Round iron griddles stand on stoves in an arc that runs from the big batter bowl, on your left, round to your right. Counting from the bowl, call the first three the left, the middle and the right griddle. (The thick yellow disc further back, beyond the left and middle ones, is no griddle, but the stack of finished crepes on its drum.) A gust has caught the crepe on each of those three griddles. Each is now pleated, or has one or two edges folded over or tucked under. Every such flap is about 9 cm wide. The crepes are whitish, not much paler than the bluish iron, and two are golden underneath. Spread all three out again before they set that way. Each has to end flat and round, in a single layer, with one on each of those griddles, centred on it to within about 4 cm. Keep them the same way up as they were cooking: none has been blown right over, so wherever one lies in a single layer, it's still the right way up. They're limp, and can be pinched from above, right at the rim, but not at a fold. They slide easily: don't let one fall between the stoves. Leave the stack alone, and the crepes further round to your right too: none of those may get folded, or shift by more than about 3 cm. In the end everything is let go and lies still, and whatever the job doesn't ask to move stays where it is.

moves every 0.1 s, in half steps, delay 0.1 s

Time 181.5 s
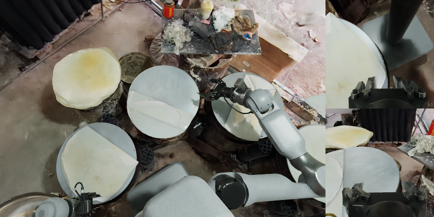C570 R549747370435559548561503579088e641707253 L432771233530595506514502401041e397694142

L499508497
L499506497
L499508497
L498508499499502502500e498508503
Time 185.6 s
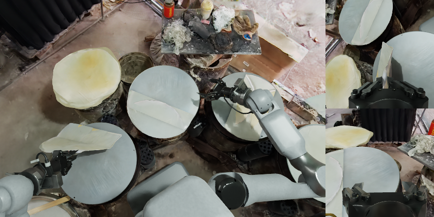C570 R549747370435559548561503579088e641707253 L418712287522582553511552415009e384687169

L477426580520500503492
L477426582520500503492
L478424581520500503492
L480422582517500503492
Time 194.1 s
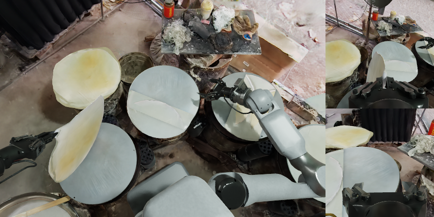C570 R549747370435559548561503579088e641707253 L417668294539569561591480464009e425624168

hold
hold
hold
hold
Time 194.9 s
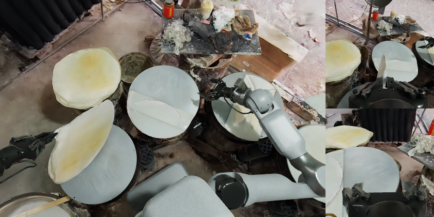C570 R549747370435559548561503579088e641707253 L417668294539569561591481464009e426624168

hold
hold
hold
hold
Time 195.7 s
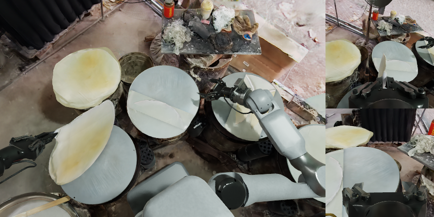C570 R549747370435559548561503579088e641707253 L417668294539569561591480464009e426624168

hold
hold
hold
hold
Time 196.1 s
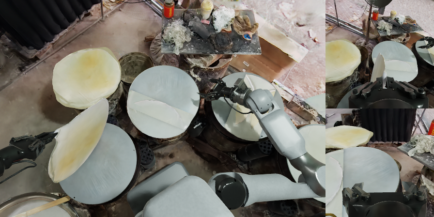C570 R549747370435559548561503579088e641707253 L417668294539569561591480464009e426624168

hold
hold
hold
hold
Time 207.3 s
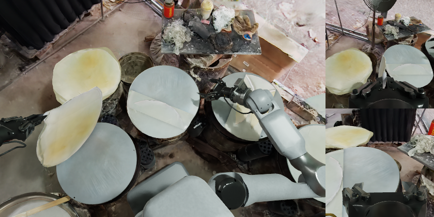C570 R549747370435559548561503579088e641707253 L404669311536567565590493457009e423622186

L458508545510506514492
L462508538512506515493
L470506533514508516493
L476508523514508516493
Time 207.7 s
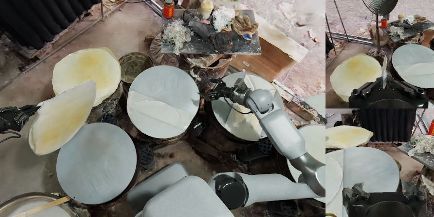C570 R549747370435559548561503579088e641707253 L397670319532565569588507452009e420623191

L482510514514506516493
L500512496511508512493
L515514476507508507493e488512455
L532518445505508503493e494514426
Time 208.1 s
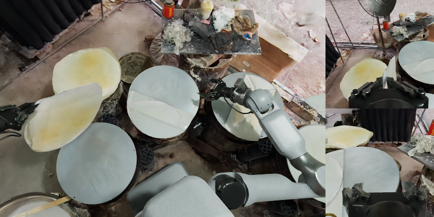C570 R549747370435559548561503579088e641707253 L396673318530563572584519449009e419624186

L550520423503508499493
L558528411500510500493
L556536413499510502493
L553546415500508500493e499538403
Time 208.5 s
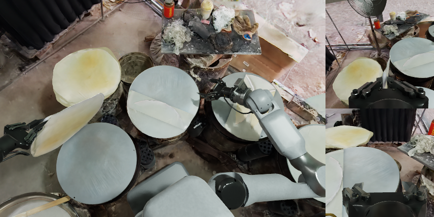C570 R549747370435559548561503579088e641707253 L406679302534562570581520444009e420628170

L553550418500508500493e495548402
L554558421498510499493
L551564426496510500493
L544576433489512498493
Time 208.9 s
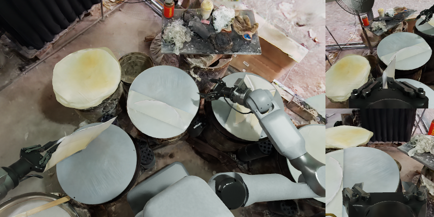C570 R549747370435559548561503579088e641707253 L414688288537563568577519440009e420634156

L541582438483514497493
L536588442482516496493e480524490
L534590446482516496493e473526495
L535590447480516495493
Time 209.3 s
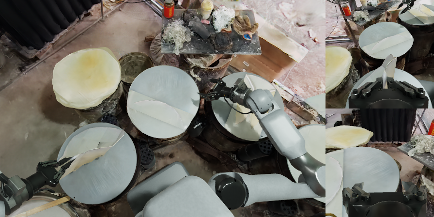C570 R549747370435559548561503579088e641707253 L422705275544570556571511430009e419638151

L536590445479518496493
L534588446479518499493
L533586447479518499493
L529572457482516498493e475510517
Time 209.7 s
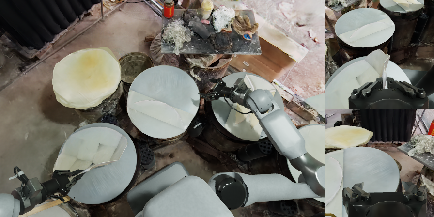C570 R549747370435559548561503579088e641707253 L428722265551576540562500421008e415640153

L524558465485512498493e476512516
L513530482494506499493
L506510494
hold
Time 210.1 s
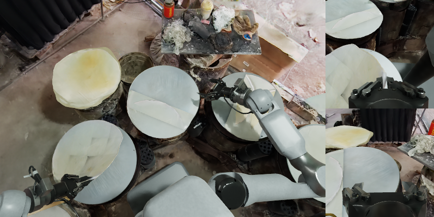C570 R549747370435559548561503579088e641707253 L432731259554578531556493418008e412641156

hold
hold
L509526485493506503493
L520552468486510508493
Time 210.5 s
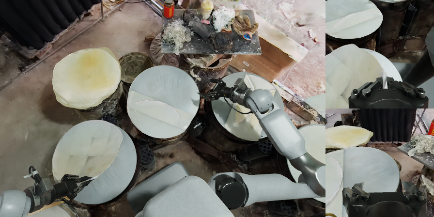C570 R549747370435559548561503579088e641707253 L432732259554579530556493417008e412641156

L530572455479514508493
L532578449478516510493
L533580447478516510493
L535578447477516511493e479494553
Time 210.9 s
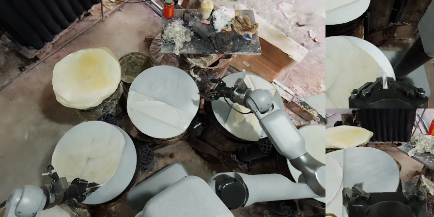C570 R549747370435559548561503579088e641707253 L438748249550586513548485413008e410638165

L536578445474514515493e481490561
L536576445473512516493
L528570454474510519493
L521566466477508521493
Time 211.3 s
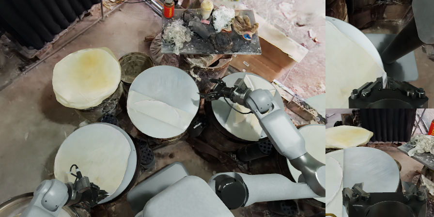C570 R549747370435559548561503579088e641707253 L443763240539592494544476413008e407635178

L515552479483504516493
L512540484485502512493e494500567
L505520492493500507493
L505506496
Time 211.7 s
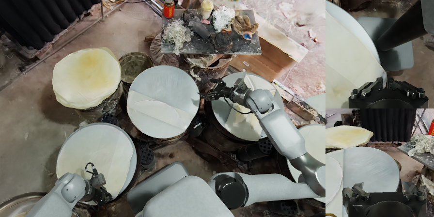C570 R549747370435559548561503579088e641707253 L445771237530594486545473415008e406634190

hold
hold
hold
R494502499501488491500 L500500500498500499525
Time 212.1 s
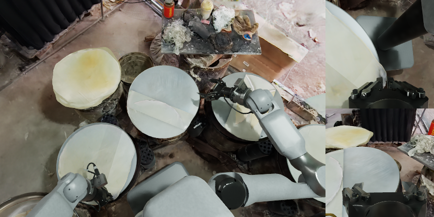C570 R549747370435559548561503579088e641706254 L446772237530594485545473415008e406634191

R486506496500476481500 L500500500498500499525
R480506497501468472490 L500468500500500500521
R480510497502462466490e491452575 L500432500500500500506
R476510497502458466486e484454582 L470412503502500501517
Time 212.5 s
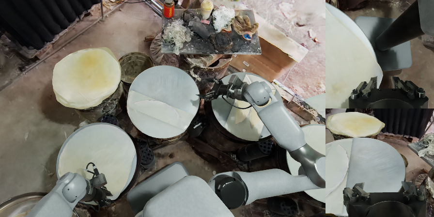C570 R546748369437569536544494589083e640702262 L446767237531594484545471415032e408632189

R474512496501458465492 L442410502501500503517
R474512496501458465489 L410430505503498502522
R472510497502458466493 L392448504503498502514
R472510497502458466489 L383464498502496501516
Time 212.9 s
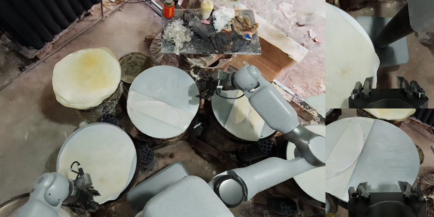C570 R541751367449584518512486598069e635696280 L434752236530594484544471415054e414629177

R469510497502458466492 L381470499502498501511
R467510496502458466489 L380478496502498501513
R466510493502458466492 L380484496502498501509
R464508494501458468489 L379490493500498500511e486504527
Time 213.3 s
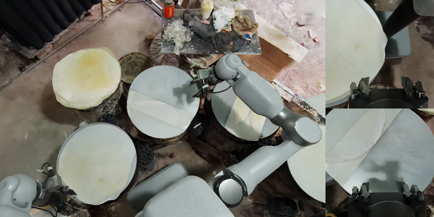C570 R534755365471596505473487595055e624694300 L409746234530594485544472414072e412631175

R464508497501458468492 L377492494499496502508e487500539
R465510495502458466489 L378492492498496503510
R472508497503458464493 L381494490499498502507
R469508497500484477493 L398498493500498500507
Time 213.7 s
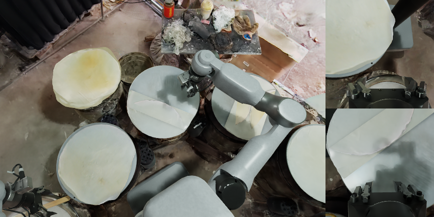C570 R527757363494600501443496582043e611686313 L386744233530594485544472415084e409633180

R467512496499510490500e457454523 L412500495499498502505e486502553
R465514495498534503500e482470506 L450500497e506484555
R464512494498546511500 L477500495
R463514491498550515500 L496500495
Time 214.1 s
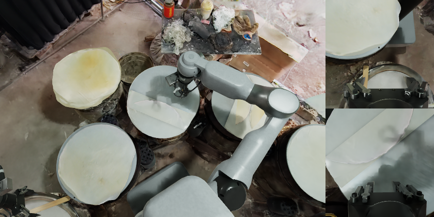C570 R519760362494600501461497592040e603675317 L375744233530594485545472415087e407633187

R461518487498552515500 Le516484531
R460518489498552515500e443326467 Le521478539
R469512500502562513500e420306458 L496500495
R480514509502574513500e426344456
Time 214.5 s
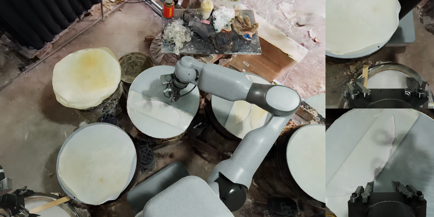C570 R508763358482598500488498599040e598663314 L375744232530594485545472415087e409631191

R479516508502578513500e436388467
R479518503500570512500e452432479 Le521482541
R477520495499556509500e469466493 Le524478548
R482516491499536506500 L496498495
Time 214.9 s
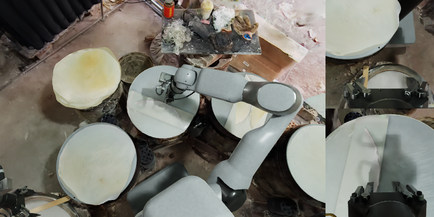C570 R502765360475596508528499596040e590647310 L375744233530594485545472415087e410630193

R480510490499524506500
R487506494498512503500e479484496
R494504494e479480496 Le511492523
Le511492523
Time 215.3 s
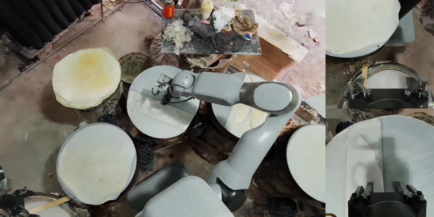C570 R499767358474596511542501591040e587645311 L375744232530594485545472415087e412629196

hold
hold
hold
hold
